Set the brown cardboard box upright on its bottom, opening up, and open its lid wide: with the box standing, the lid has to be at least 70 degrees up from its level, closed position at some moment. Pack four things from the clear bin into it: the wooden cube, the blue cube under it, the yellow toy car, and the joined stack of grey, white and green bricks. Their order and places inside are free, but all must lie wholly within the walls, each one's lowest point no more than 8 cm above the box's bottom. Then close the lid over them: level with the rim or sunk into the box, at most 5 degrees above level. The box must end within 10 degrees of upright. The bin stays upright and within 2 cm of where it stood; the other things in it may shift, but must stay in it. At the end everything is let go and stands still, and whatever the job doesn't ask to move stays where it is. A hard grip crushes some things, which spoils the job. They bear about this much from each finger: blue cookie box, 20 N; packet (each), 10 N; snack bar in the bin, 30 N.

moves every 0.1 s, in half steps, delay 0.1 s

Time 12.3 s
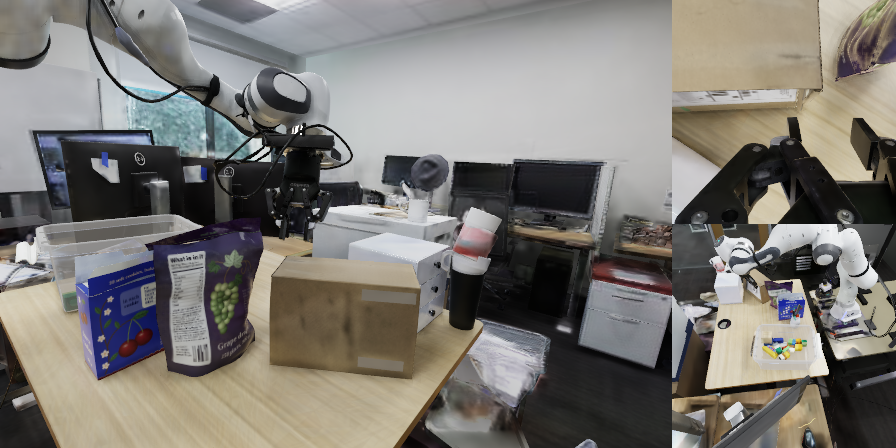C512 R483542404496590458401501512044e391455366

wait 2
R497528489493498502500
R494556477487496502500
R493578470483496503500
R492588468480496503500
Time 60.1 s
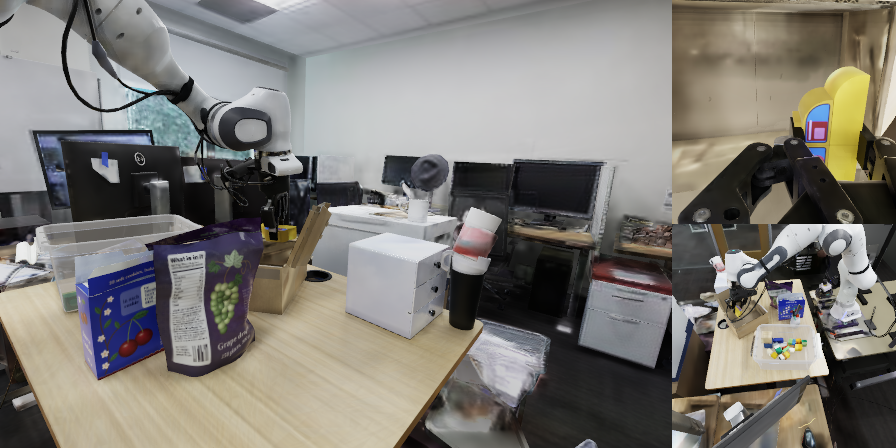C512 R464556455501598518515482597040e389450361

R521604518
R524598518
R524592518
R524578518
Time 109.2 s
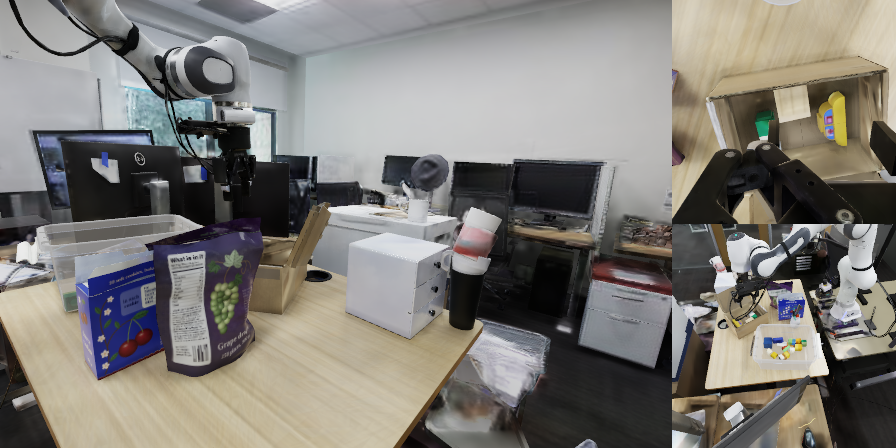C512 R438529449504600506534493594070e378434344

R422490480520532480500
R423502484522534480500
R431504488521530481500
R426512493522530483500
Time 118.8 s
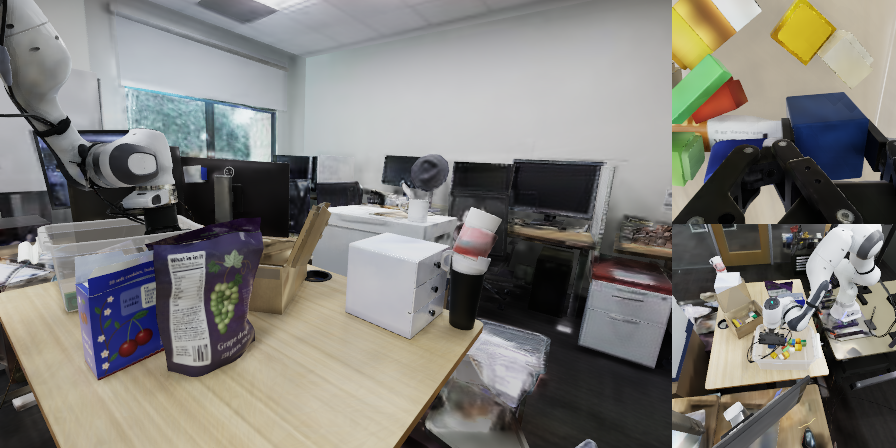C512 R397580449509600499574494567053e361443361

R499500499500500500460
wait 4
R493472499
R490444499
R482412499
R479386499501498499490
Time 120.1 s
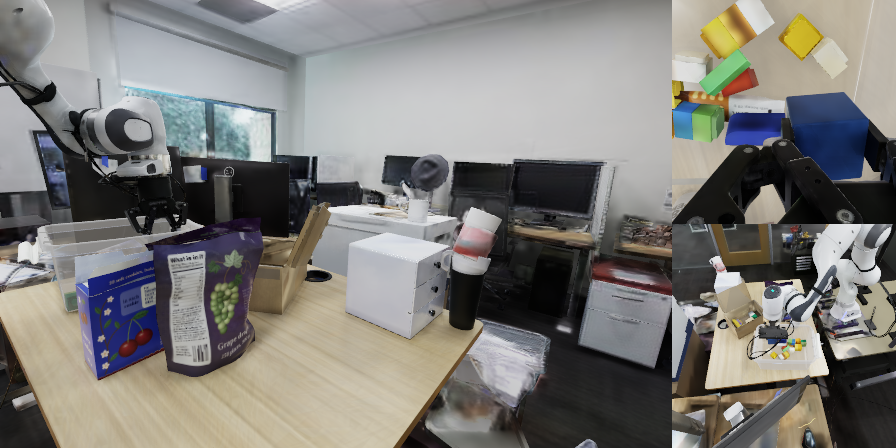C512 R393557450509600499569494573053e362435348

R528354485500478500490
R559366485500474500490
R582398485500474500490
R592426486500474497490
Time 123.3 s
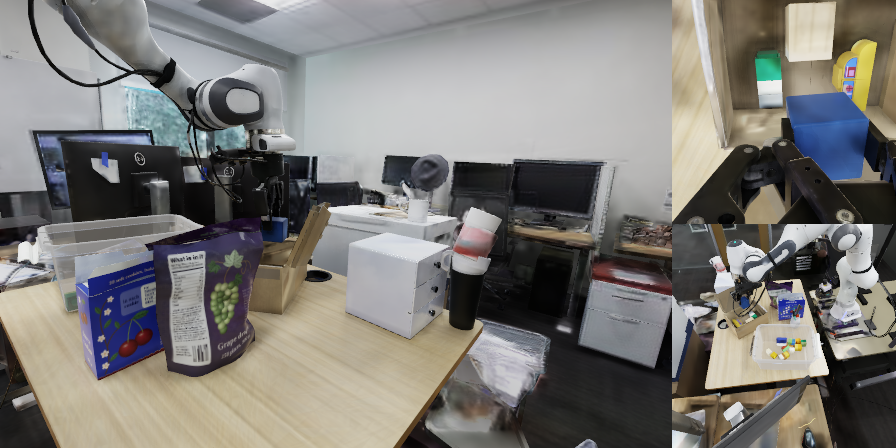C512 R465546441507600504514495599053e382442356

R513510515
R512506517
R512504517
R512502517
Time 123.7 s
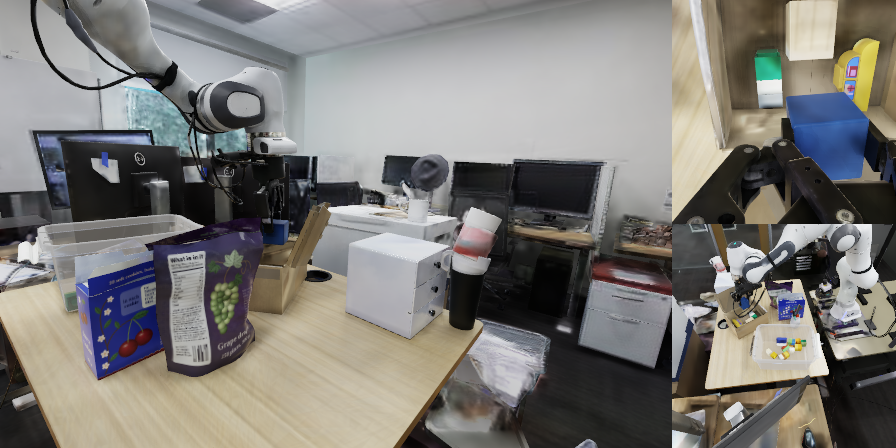C512 R466547441507600504514495599053e382443357

R510504513
R507504510
R504502504
hold
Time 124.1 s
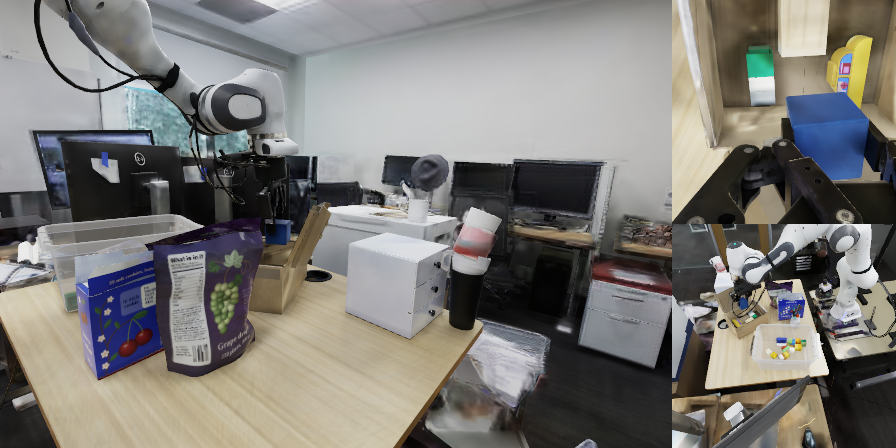C512 R467547443508600506514493599053e383443357

hold
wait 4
R500530500
R501560501
R501574501
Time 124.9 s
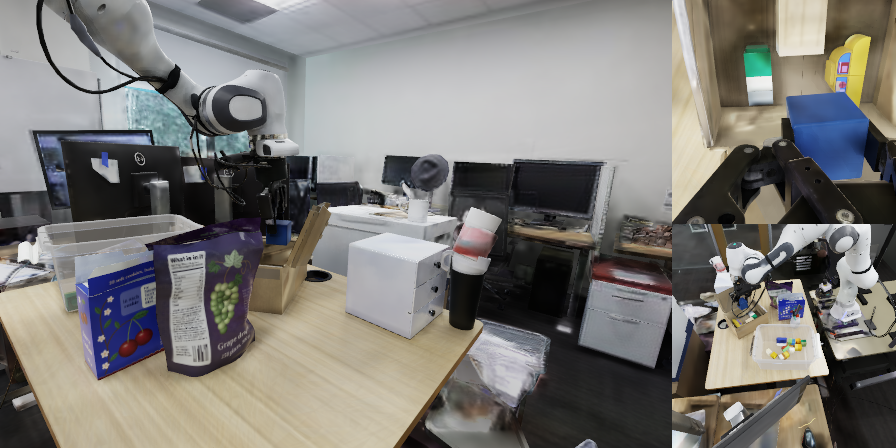C512 R467548443508600506514493599053e383444358

R503592500
R503598497
R503588497
R501578496
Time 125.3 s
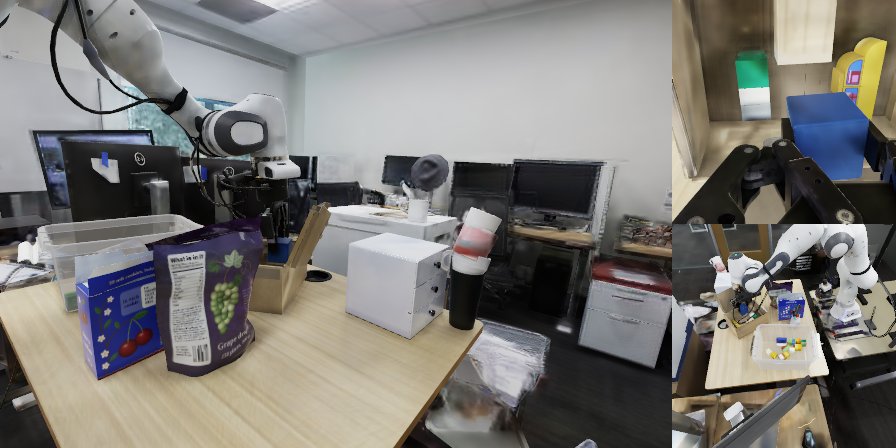C512 R468563444507600506514493599053e385449363

R500564497
R499552496
R497540497
R497526497
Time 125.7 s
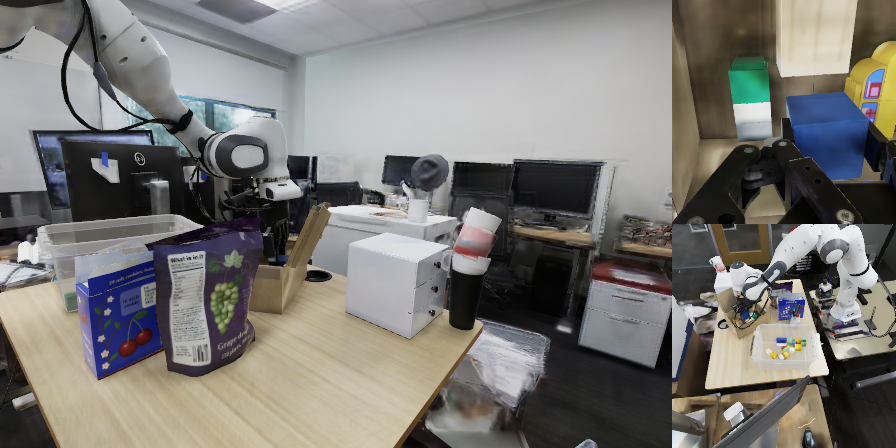C512 R468572444508600505514494599053e387453366

R497520497
R500518497
R500520497
R500522497
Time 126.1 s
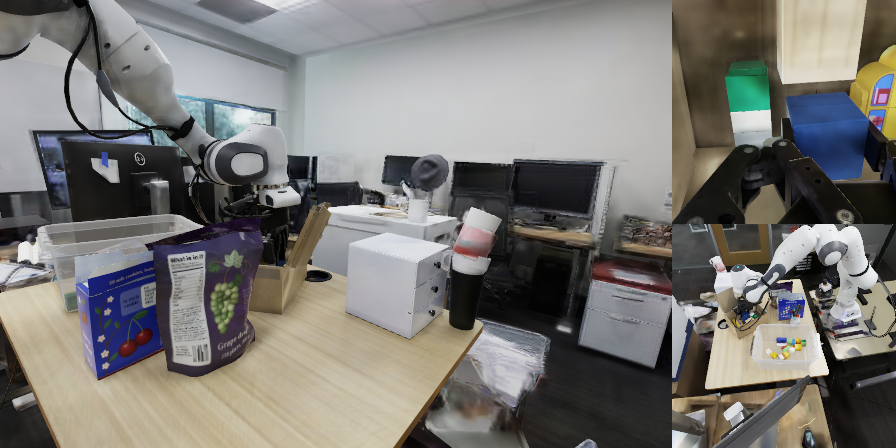C512 R468575444507600505514494599053e387455368

R500522497
R499522499
R499516499
R499510499
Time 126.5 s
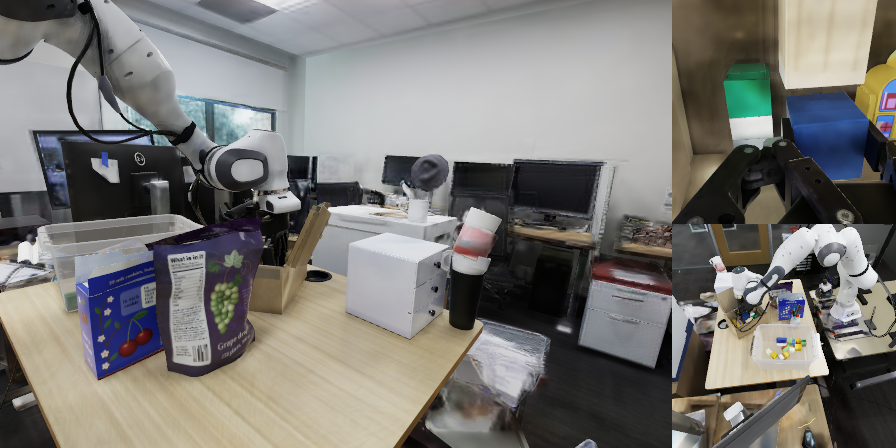C512 R468578444507600505514494599053e388456368

R499504499
hold
hold
hold
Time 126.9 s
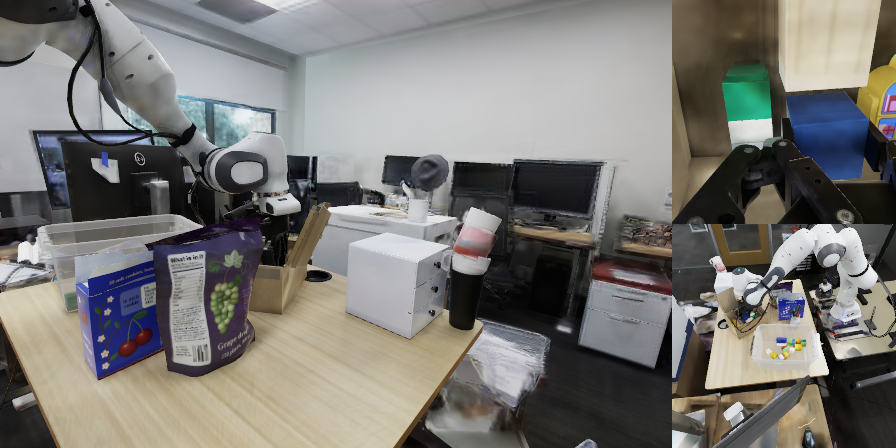C512 R468578444508600506514493599053e388456369

hold
R497498497499500501514
R497496497499500501510
R496456496499500501510
R494418494
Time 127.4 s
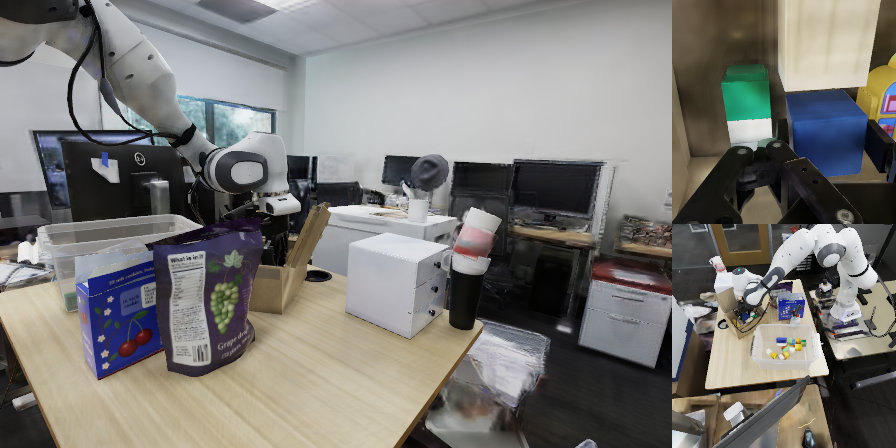C512 R468578444508600506514493599061e388456368

R494374494497500497500
R494346489494500497500
R493330487490502493500
R493328487487504490500
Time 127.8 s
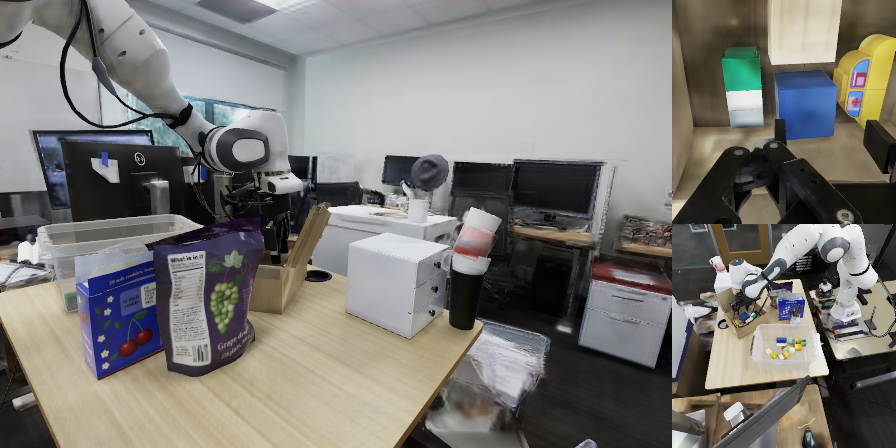C512 R470560446510599507511492599062e385450363

R494330486486506489500
R497336489484508487500
R501338487486508486500
R506338489484508485500
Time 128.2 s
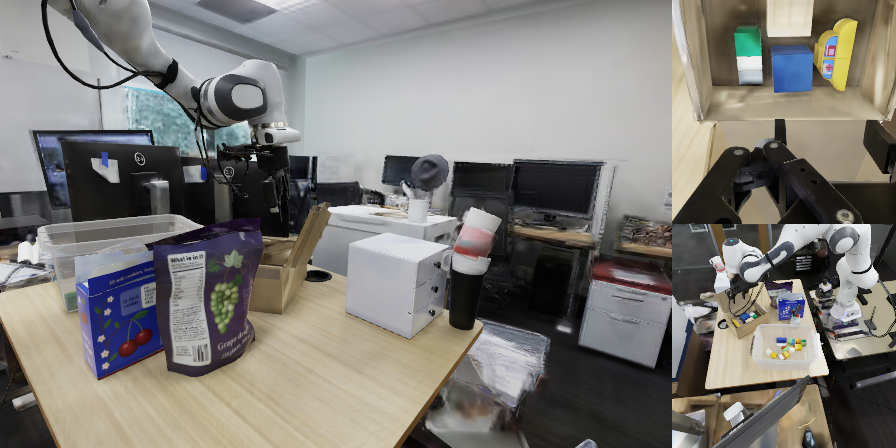C512 R470535446515599504511495599062e382443357

R541364484486508483500
R576388479486508480500
R599440476487510482500
R607482476487508482500
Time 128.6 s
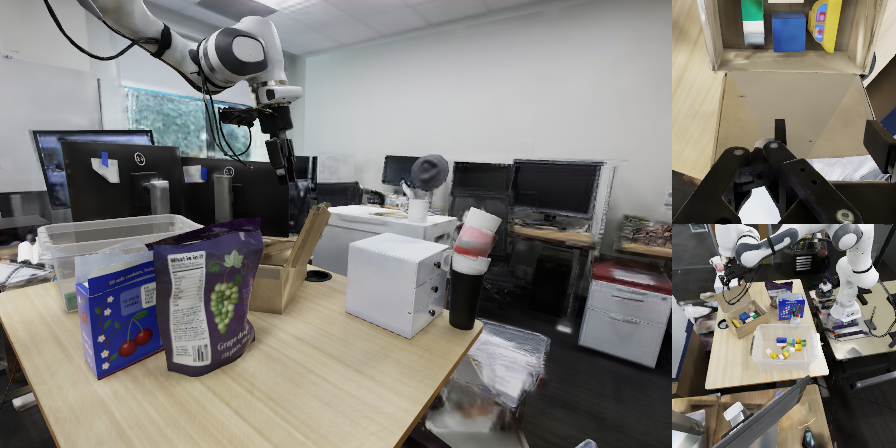C512 R477516445522597502512496599062e382442356

R610512479487506485500
R588520488487504487500
R588520493488502486500
R591516499491502486500
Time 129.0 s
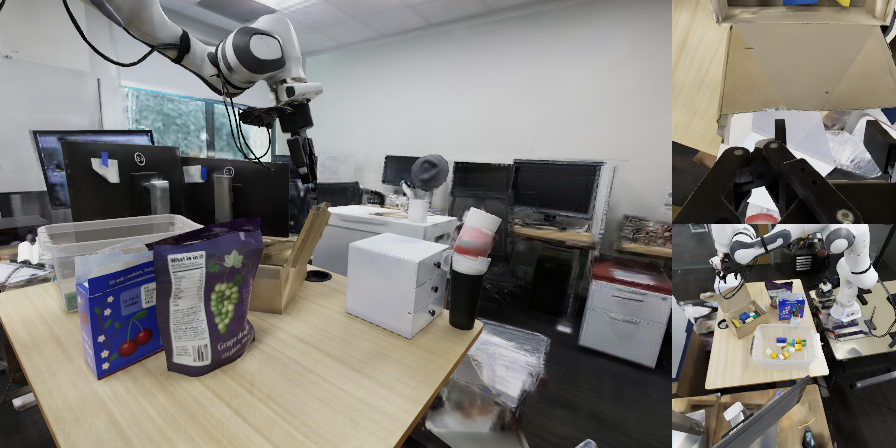C512 R490519441527596498514499599062e387446359

R599514499493500485500
R582508499494500489500
R575526500496500490500
R568544505496500490500
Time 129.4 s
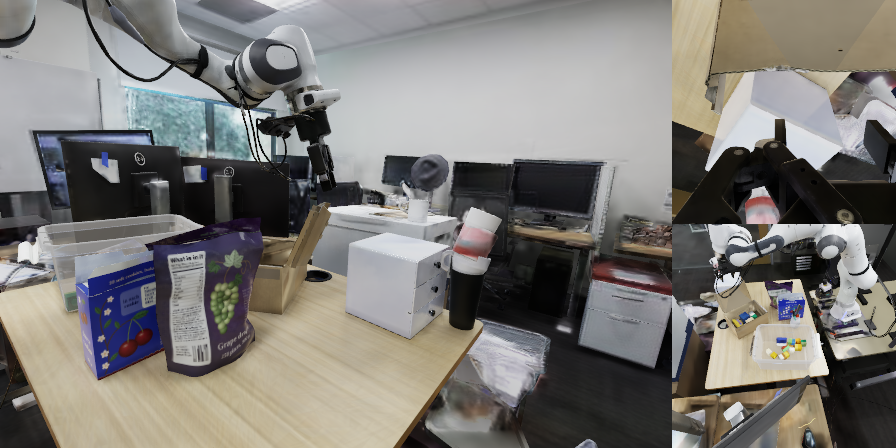C512 R502522440531595496514500599062e391451362

R565558505496500490500
R550574506497500492500e530544524
R533584509497500494500e524538521
R519590510
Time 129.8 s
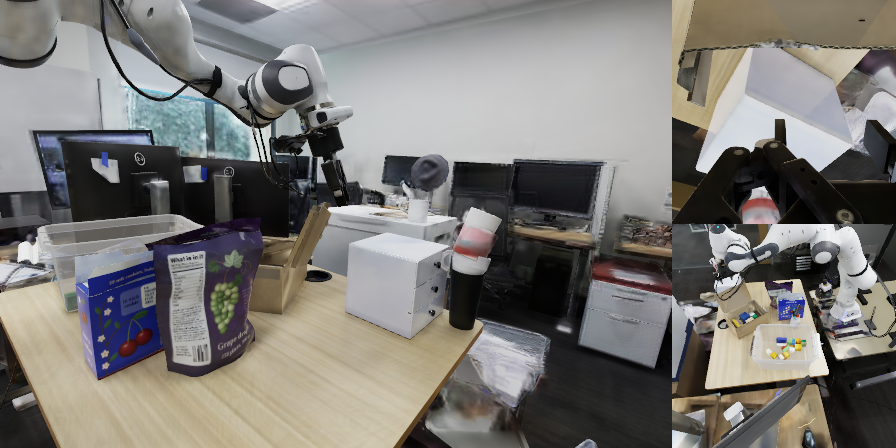C512 R509533439534594495514500599062e395457365

R510562507
R490560504499502504500
R472562506502502513500
R442522511505504521500
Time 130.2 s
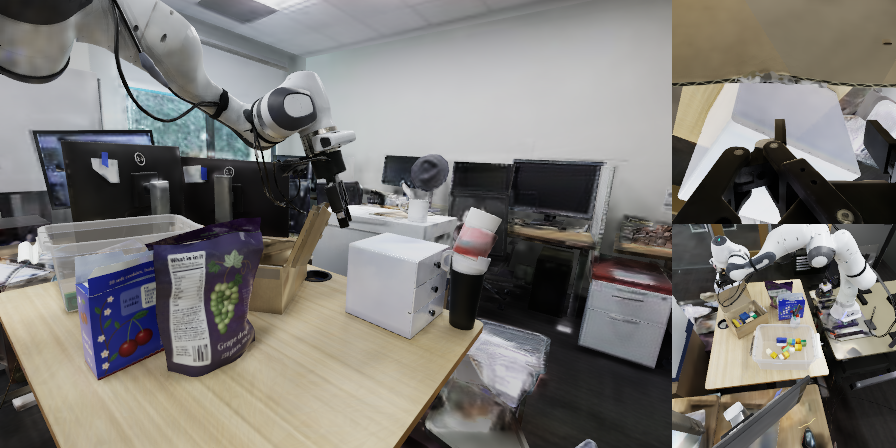C512 R509543440533594495513501599062e397460367

R418482512505502527500
R397444514502502521500
R380416514500500514500
R373424513497502506500
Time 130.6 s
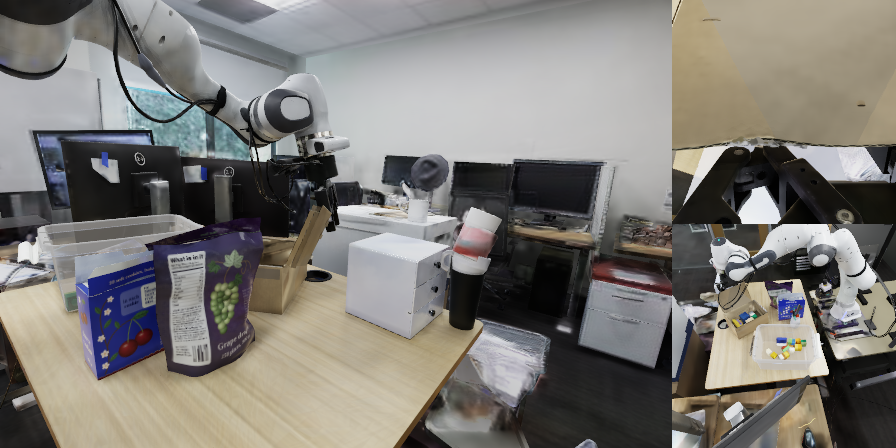C512 R499542444523597498513499599062e395457366

R367448505496504501500
R375472493493506499500
R384498485494506500500
R394514480496506501500
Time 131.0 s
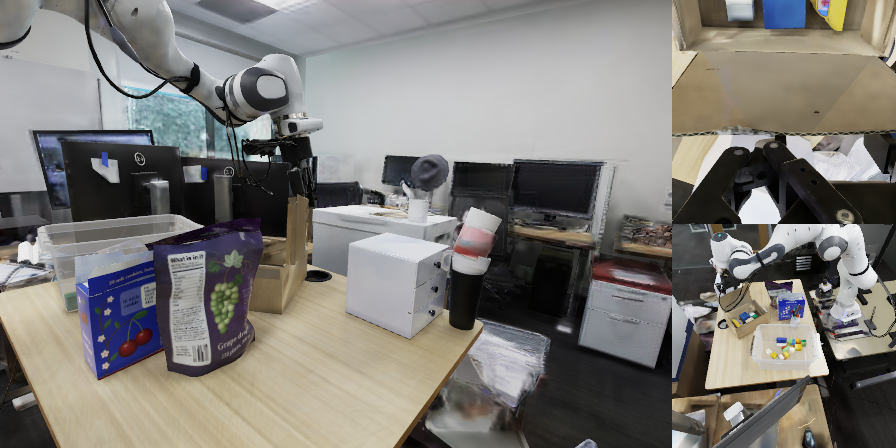C512 R482535449522598499512499599062e388450363

R402522480496506501500
R406532479496506504500
R408540483497506506500
R412542484499506507500
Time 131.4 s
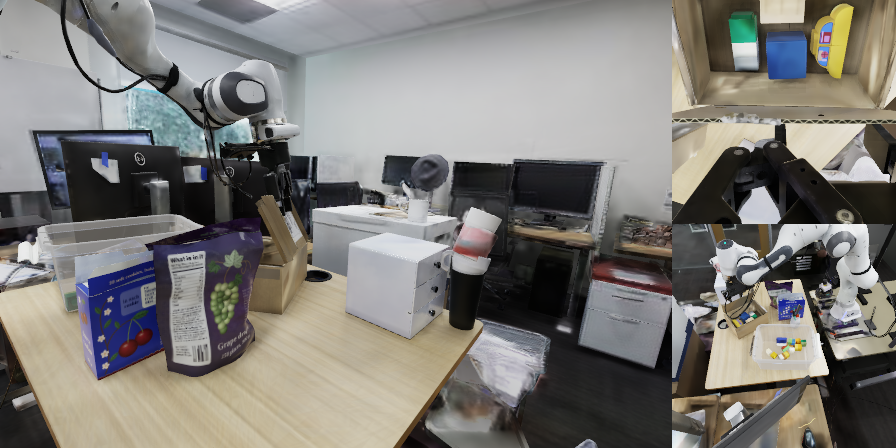C512 R468541450518598498512500599062e383447361

R418554487500506508500
R425562488500506508500
R431566491500506508500
R442574491500506508500
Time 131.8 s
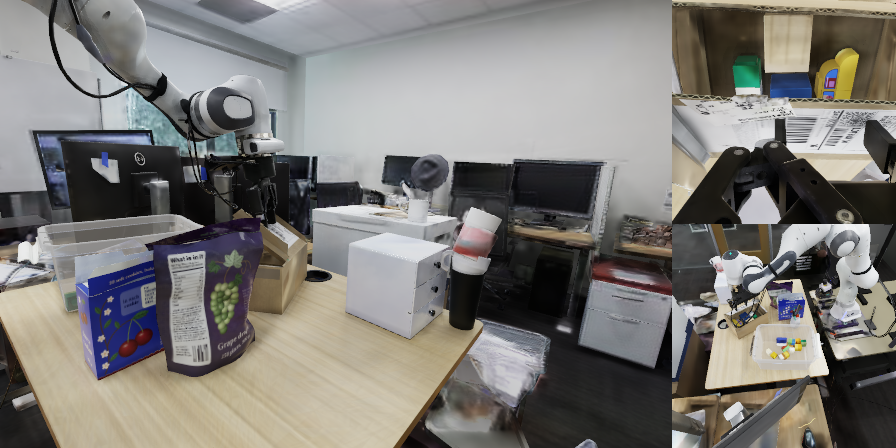C512 R458550450514599497512501599062e380446361

R452582492502506507500
R470564493501506504500
R482566493501506504500
R490570496500506506500
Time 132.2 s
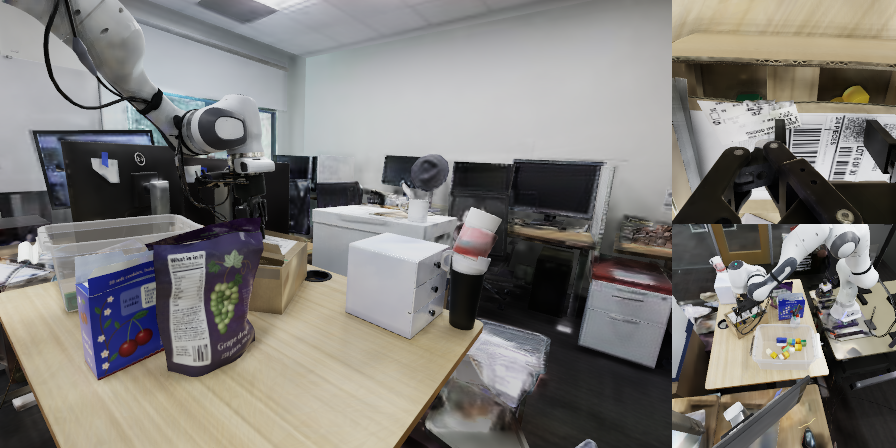C512 R453561450510599498512500599062e380448363

R494554494
R499538496
R500500497
R496468499
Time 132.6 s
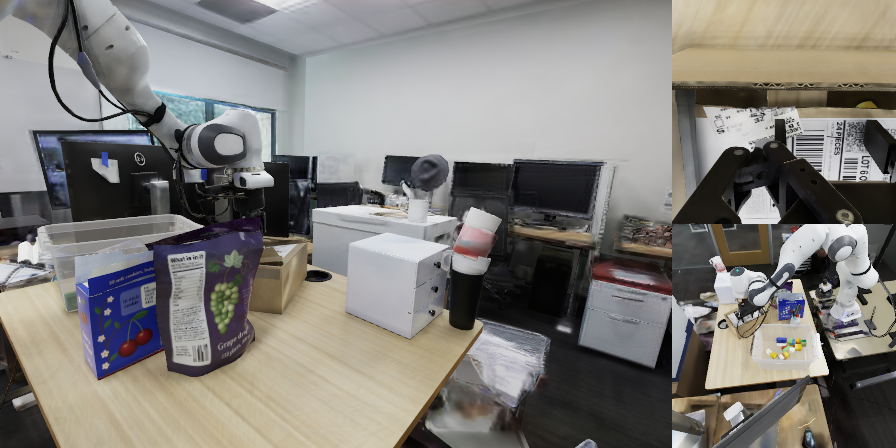C512 R452567449508600498514501599062e381449365

R492416500
R487372499
R483338492
R481322485
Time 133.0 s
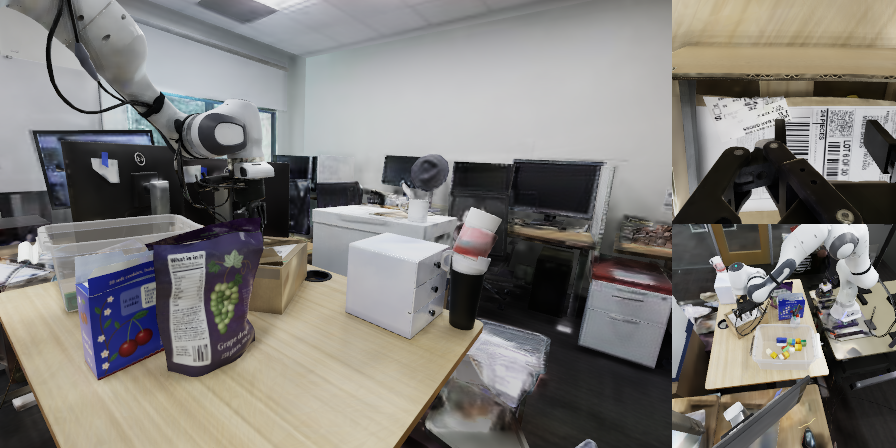C512 R451555452508600501513498599062e380446361

R484370482493502499500
R488424480493504499500
R494474480491506497500e497490486
R498500482490506496500
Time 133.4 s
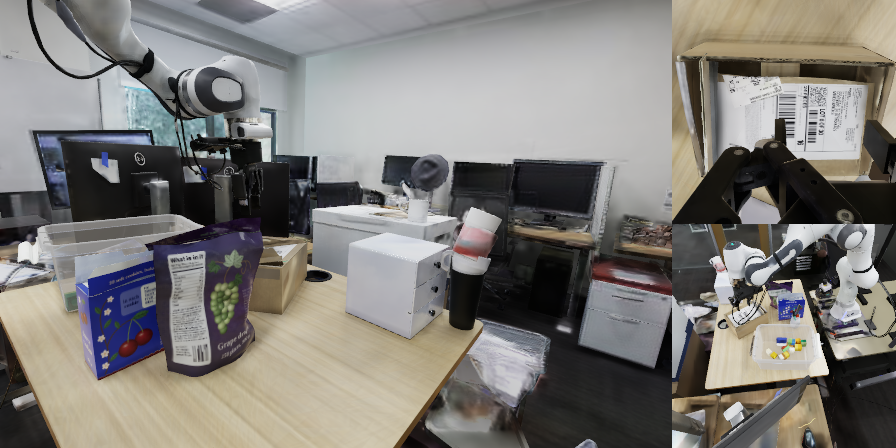C512 R450538452507600502512497599062e379441355

R498504482490506496500
R498504484491506497500
R498502487494506497500
R500500492
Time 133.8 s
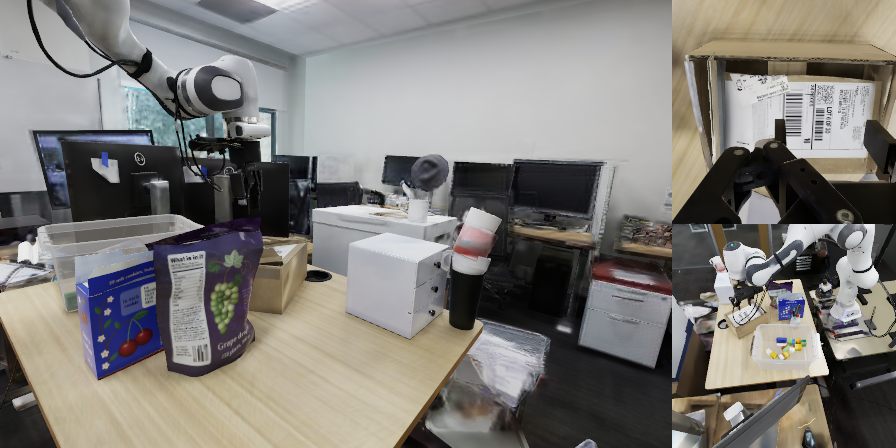C512 R450539450508600499514500599062e379441355

R499500496
hold
hold
hold
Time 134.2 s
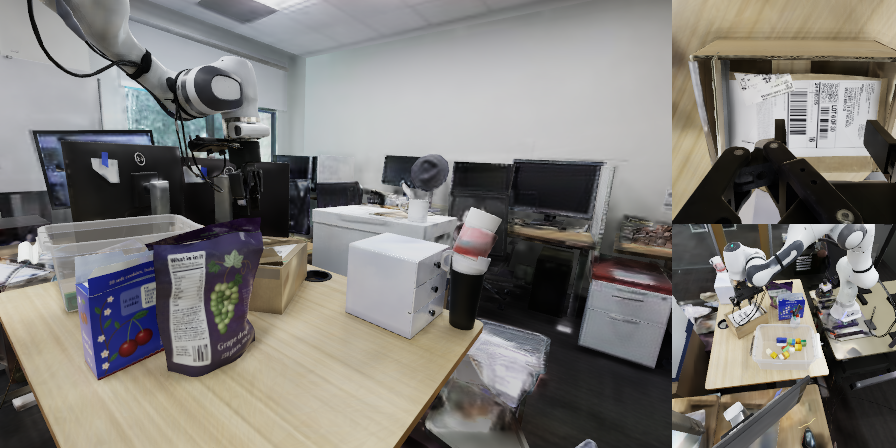C512 R450539450509600498515501599062e379441355

hold
hold
hold
hold
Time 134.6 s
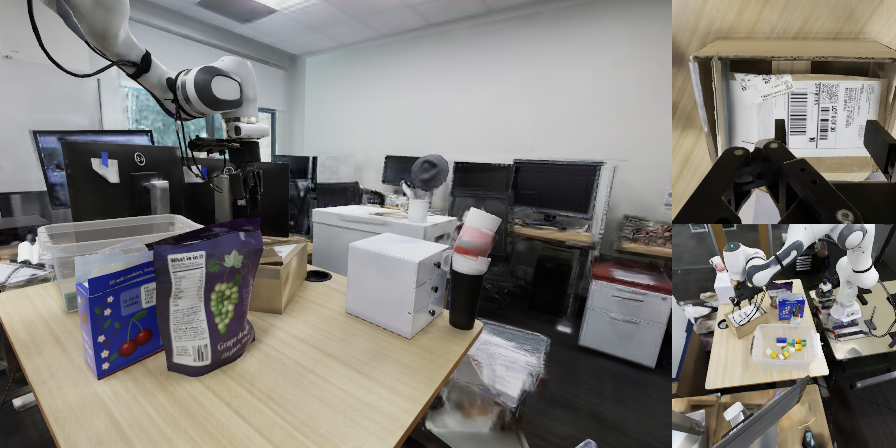C512 R450539450509600498515501599062e379441355

hold
hold
hold
hold
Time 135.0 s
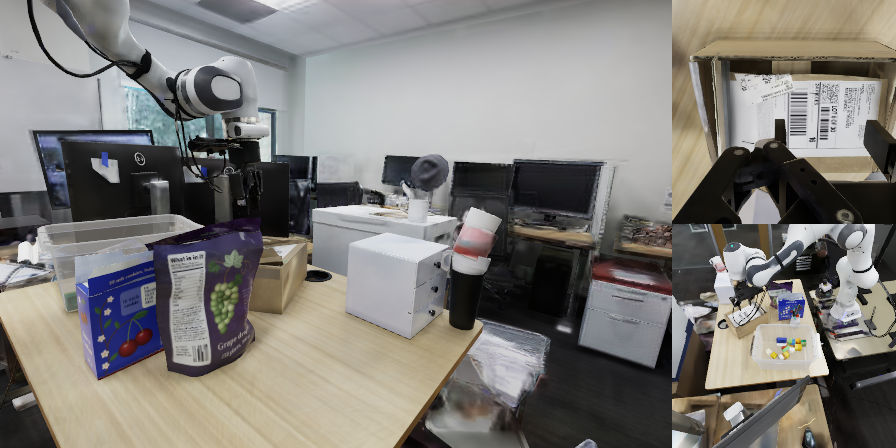C512 R450539450509600498515501599062e379441355

hold
hold
hold
hold
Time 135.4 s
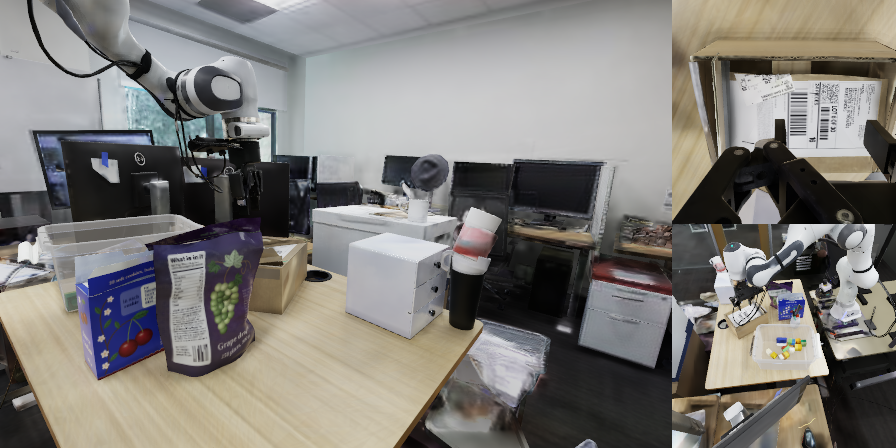C512 R450539450509600498515501599062e379441355

done
